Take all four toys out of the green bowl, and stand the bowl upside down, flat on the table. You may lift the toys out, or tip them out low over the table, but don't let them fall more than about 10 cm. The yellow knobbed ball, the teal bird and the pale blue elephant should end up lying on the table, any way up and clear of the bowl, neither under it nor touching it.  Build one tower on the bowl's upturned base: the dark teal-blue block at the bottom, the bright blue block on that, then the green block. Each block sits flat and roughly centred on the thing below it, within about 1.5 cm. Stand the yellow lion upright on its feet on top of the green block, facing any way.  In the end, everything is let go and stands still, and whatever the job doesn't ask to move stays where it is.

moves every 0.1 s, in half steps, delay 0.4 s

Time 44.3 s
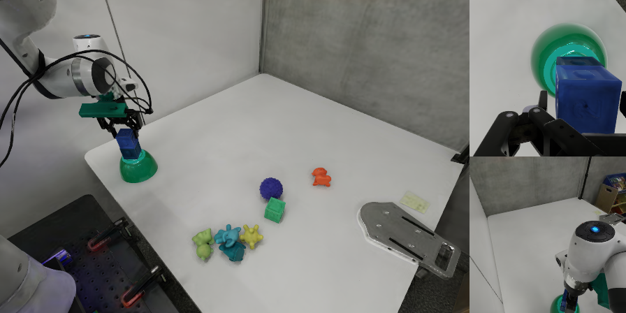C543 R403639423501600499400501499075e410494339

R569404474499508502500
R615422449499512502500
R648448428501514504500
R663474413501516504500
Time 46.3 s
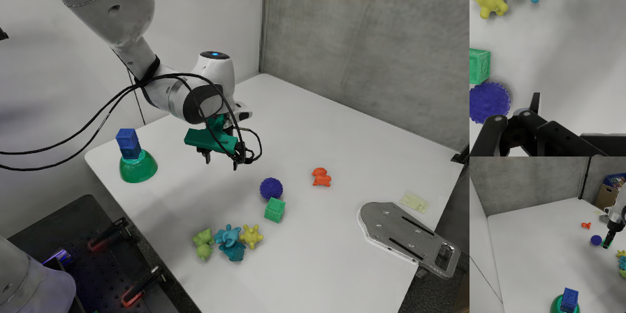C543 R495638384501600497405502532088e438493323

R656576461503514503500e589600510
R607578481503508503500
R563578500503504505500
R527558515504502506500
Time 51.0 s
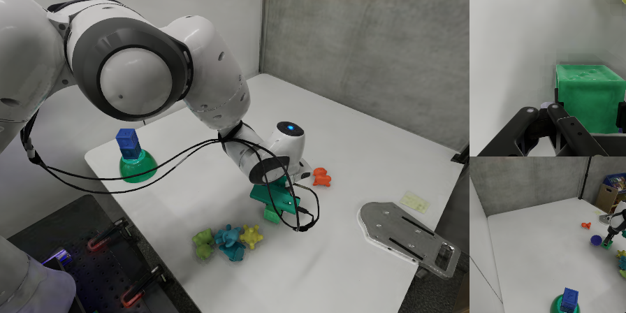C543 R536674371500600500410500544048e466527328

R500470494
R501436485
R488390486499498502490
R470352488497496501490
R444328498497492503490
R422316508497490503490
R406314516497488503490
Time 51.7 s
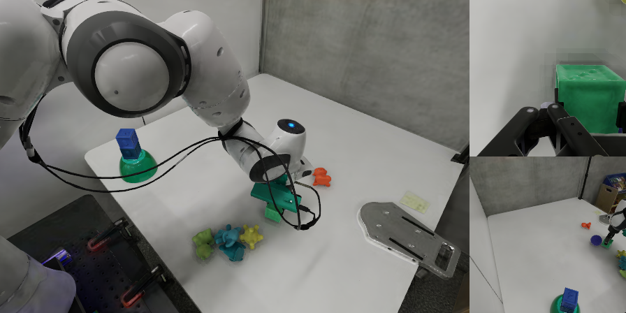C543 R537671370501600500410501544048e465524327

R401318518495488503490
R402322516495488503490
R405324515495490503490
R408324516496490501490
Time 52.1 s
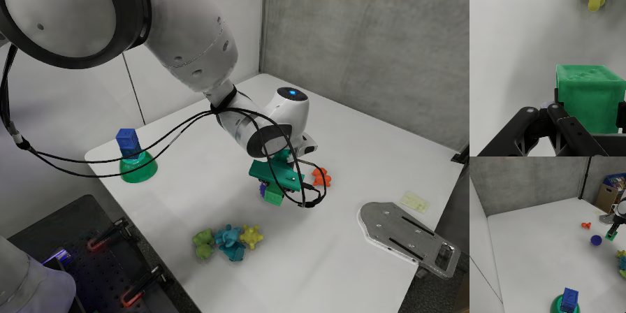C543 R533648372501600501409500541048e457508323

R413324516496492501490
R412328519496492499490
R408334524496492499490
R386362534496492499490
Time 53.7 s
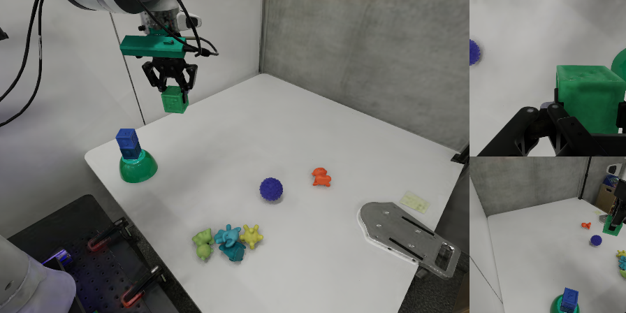C543 R458586400501600498401501513048e408476302

R359588576503496503490
R372618576501494503490
R381636575501494503490
R397640571501496503490
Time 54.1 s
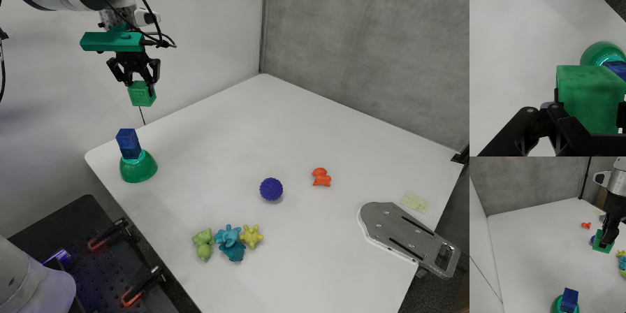C543 R433587410501600498400502506048e404476304

R409638567501498504490
R440616554
R465598548
R488570542
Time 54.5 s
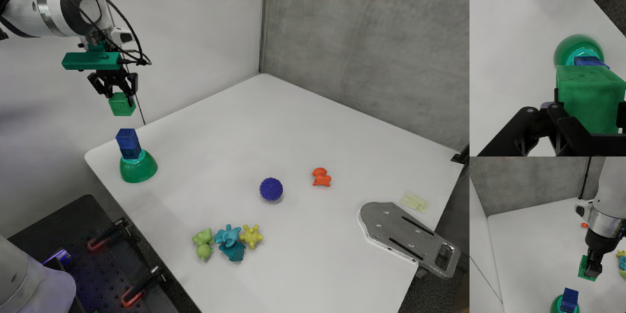C543 R412602417501600499400501500048e406479313

R498554537
R501532534
R500516534
R498506531
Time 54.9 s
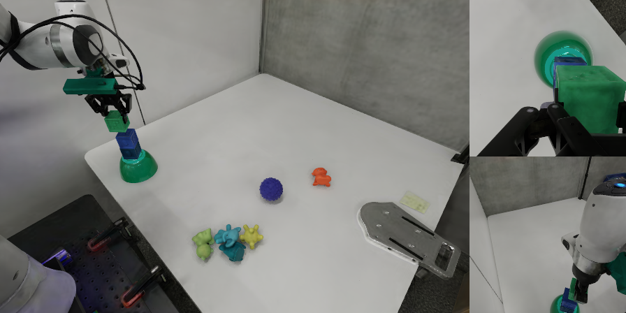C543 R403618420500600499400500497048e410484325

R498502531
R499502529
R499504527
R501506523
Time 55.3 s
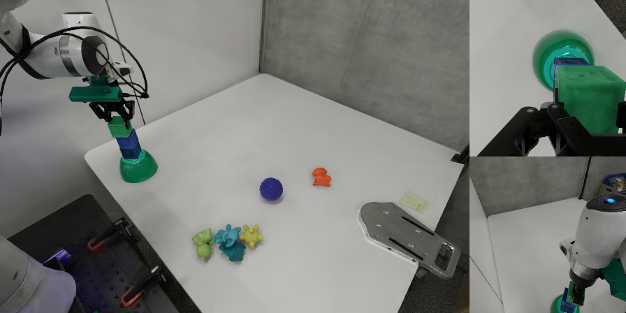C543 R403625421499600498400499498048e412487329

R499506516
R499506508
hold
hold
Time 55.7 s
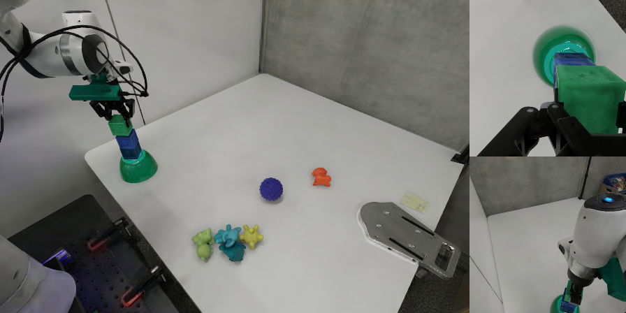C543 R403624422500600499400500499048e412487330

R501496496
R501496496
R501496496
R501496496
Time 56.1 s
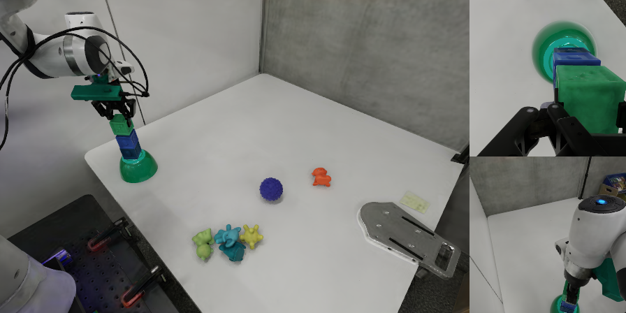C543 R402626425499600500400499500048e412489332

R501496496
R501496496
R501496496
R501496496
R501496496
R501496496
R501496496
R501498496
R499498496
R499500496
R499500496
hold
R500510500
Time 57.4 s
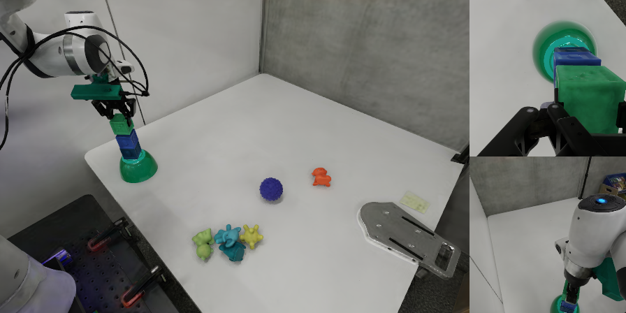C543 R403625425500600500400500500048e412489332

R499518502
R499516502500498500540
R499514504500498500540
R500514506500500500540
R499514508502500501532
R498514508502500501523
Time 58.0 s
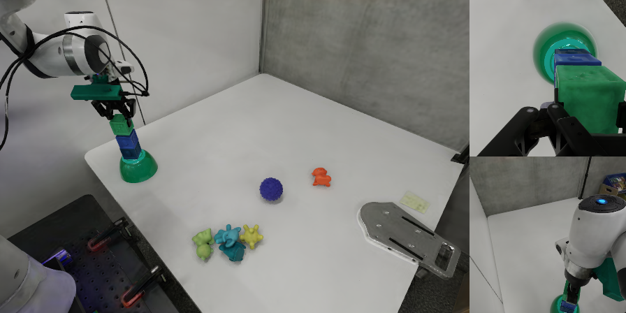C543 R403625424500600499400500500048e412488332

R498514508502500501513
R498478508
R498444508
R528420480501494504500
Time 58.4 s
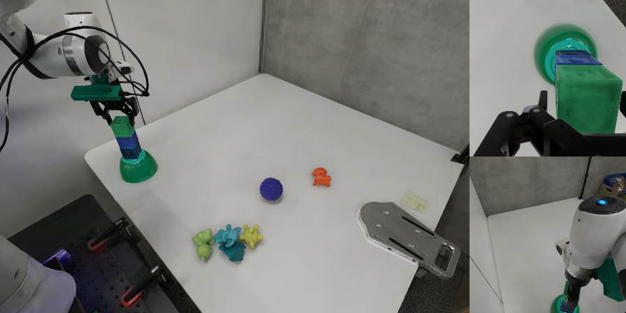C543 R403626424500600499400500499075e412488332

R553404446498488508500
R591422403494480511500
R618448370492474510500
R628476348492470512500
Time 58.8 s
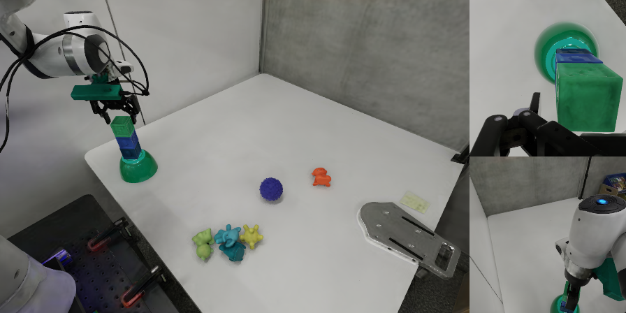C543 R403624425501600499400501499088e412488330

R628492342492466512500
R622512346493466515500
R618526353493466515500
R609550361495466515500
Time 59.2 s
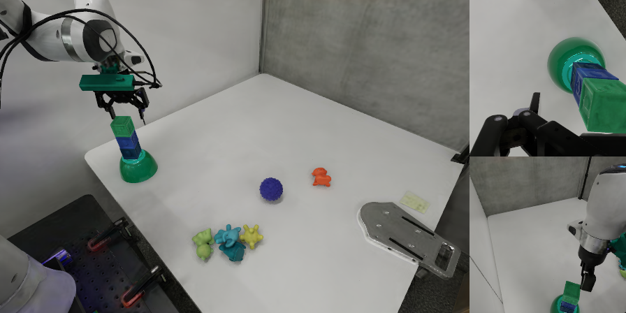C543 R417615415496600497401496490088e412482320

R604570370495466515500
R599584379497466516500
R601594390497466516500
R604602395498466514500
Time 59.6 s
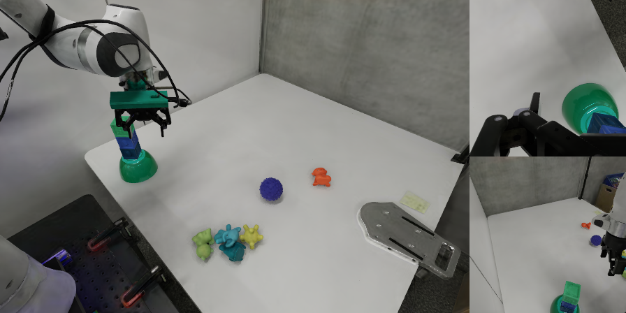C543 R437618393492599491404490475088e413479311

R608608396498466514500
R609610399498466514500
R611610400496466513500
R610610410498466514500
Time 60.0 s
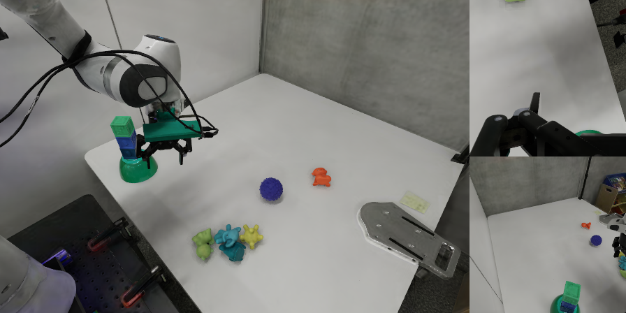C543 R451627375487598485409482462088e419480311

R605612417498468514500
R572604448501478511500
R542594474502486507500
R519564500503492505500
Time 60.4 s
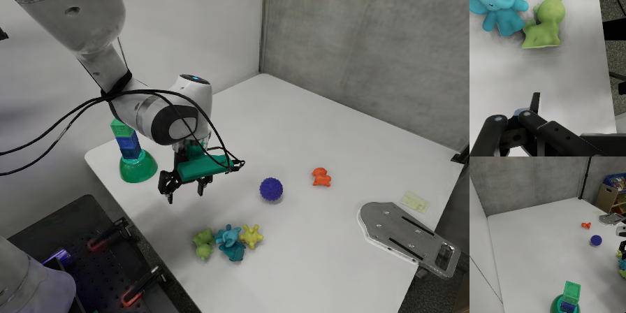C543 R469644354484596479419474448088e434487315

R508536513503494503500
R510514516504494501500
R511504516504496499500
R508500515
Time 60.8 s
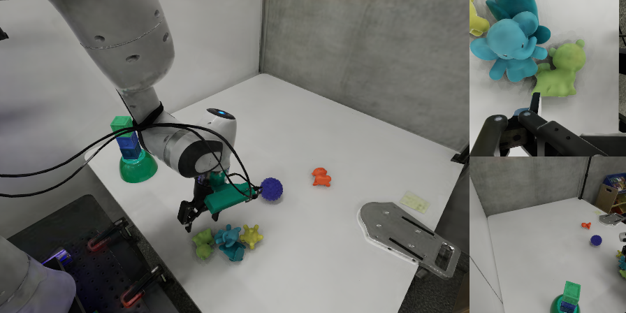C543 R478658343481595475425470441088e447495318

R506502513
R503502511
R502502507
R501502504
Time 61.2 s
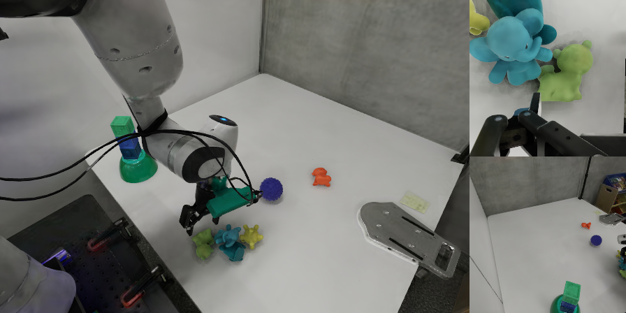C543 R479661343480595475426469440088e449498319

hold
hold
hold
hold
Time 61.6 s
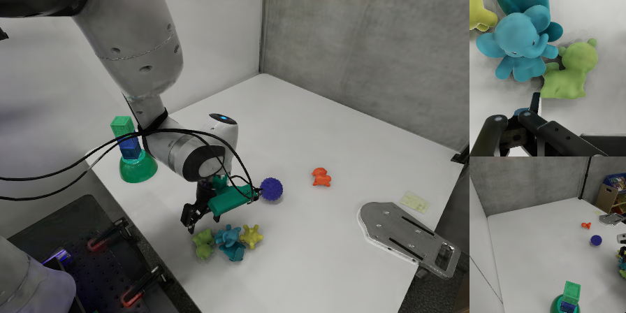C543 R480661345481595476427470439088e449498320

hold
hold
hold
hold
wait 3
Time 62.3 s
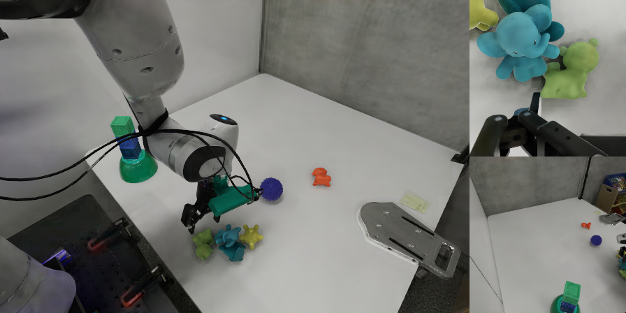C543 R480661345481595476427470439088e450498320

R506484500501516496500
R513470498502532492500
R522450497502552486495
R530430493504566480495
R531420489503574478493
R526418483503576478500
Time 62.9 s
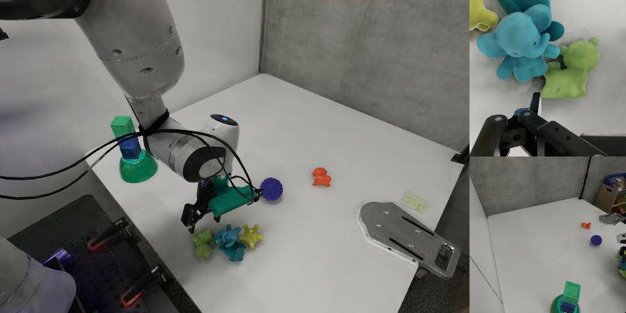C543 R480661345481595477425471441088e449498319

R526430479503578478500
R526444479503578478500
R530470478503578478500
R535490478503578478500
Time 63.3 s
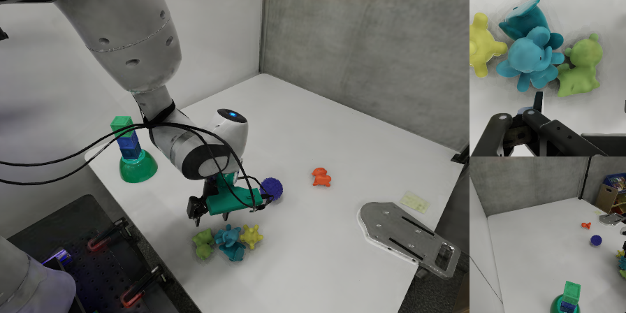C543 R486655346482597486409478466082e447494316

R538510479502578480500
R542522482502576480500
R535528488501564484500
R528528492502554488500
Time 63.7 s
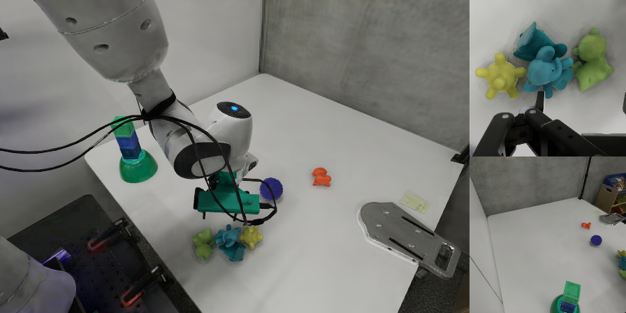C543 R493648345489599494401489502080e443490312

R514520496501536492500
R507512498499522496500
R504504501497512497500
R501500503497508497500
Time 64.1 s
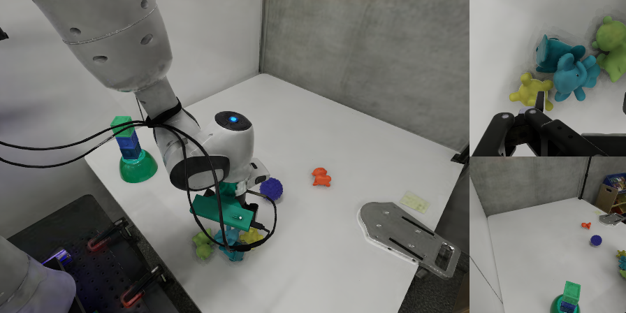C543 R499651343497600500407497536080e445491313

R501498503499506497500
hold
hold
hold
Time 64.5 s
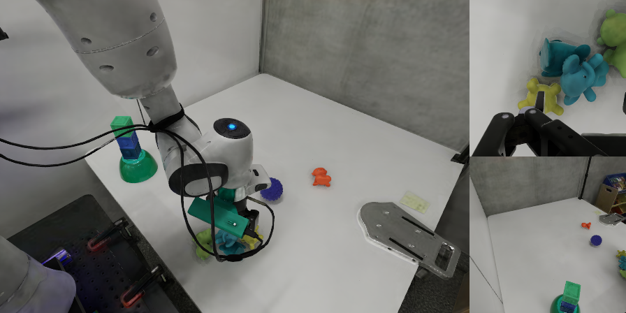C543 R501653342499600500411499545080e446493314

hold
hold
hold
hold
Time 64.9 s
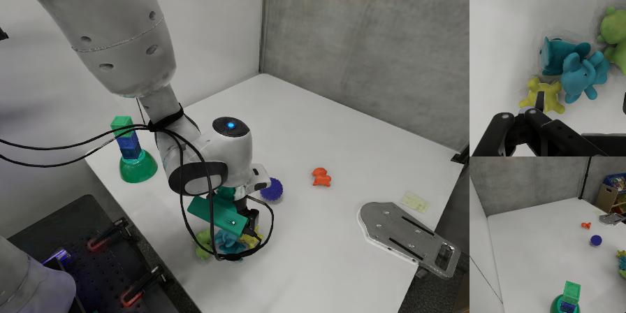C543 R501653342500600500412500547080e446493315

R501528504500490500492
R503554509498480499492
R503580509497480501493
R505596510499484502500
R508584509499488502500
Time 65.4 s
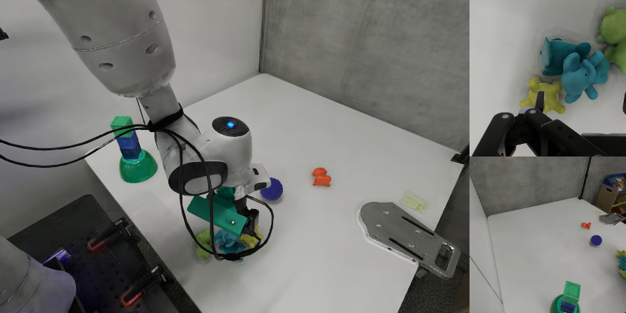C543 R501653343500600500412500548080e446493315

R508566507502492501500
R505538504502492501500
R499518502502494501500
R499504502502494501500
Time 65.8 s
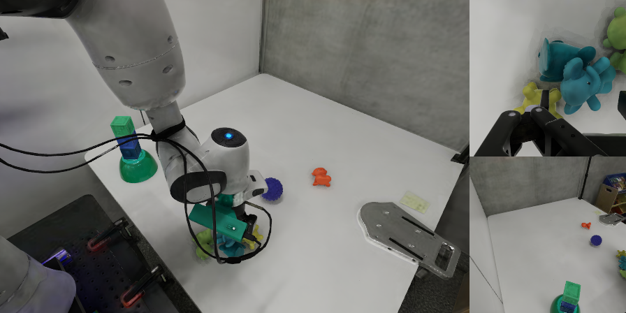C543 R500661343500600499410501543072e451499319

R501500504504494501500
R501498504504494501500
R501498504502494501500
R499498502501494503460
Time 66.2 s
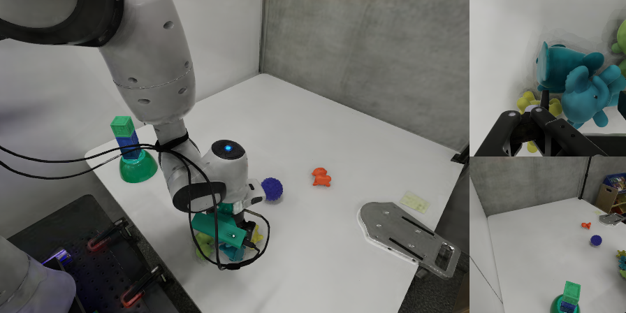C543 R500668342501600498409501542072e455504321

R499498502501494503460
R499498502501494503460
R500498500502496501460
R502498501502498501460
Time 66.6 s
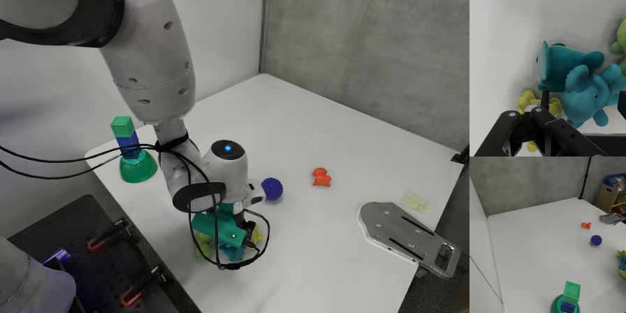C543 R500668343501600498409501542072e455504321

R503498499500500500460
R502498501500500500460
R502498501500500500460
R499498502
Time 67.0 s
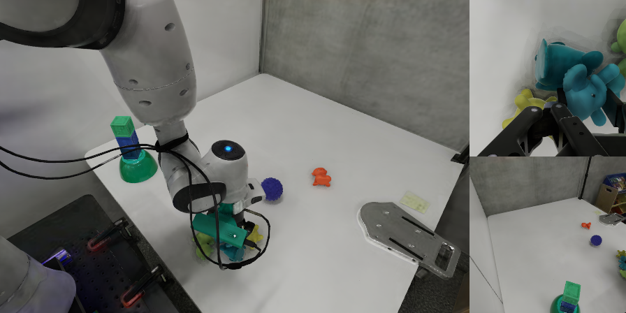C543 R500668343500600499408501540043e455504321

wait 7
R500476500
R501452503
R496424524
R490406543
R478424587
R466450623
